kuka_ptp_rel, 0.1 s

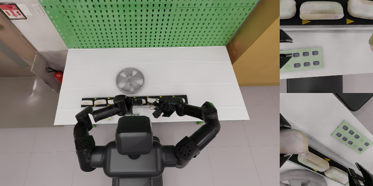R joints -73 -52 120 -96 7 -1 13, 425 -154 123, 31 50 -81, 64 52 57, 38. L joints -46 28 -79 -99 -3 63 -56, 399 45 112, -1 -21 -98, -100 1 0, 19. Camera -23 -20 1427, 40 -1 -92, 0 -100 1

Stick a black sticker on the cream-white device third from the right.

R: PTP_REL {A1 -0.60, A2 1.36, A3 -1.22, A4 0.79, A5 -5.67, A6 6.58, A7 5.38}
R: GRIP(0.0)
L: PTP_REL {A1 0.80, A2 -0.15, A3 -1.28, A4 0.95, A5 -1.07, A6 1.91, A7 1.18}
L: GRIP(19.6)
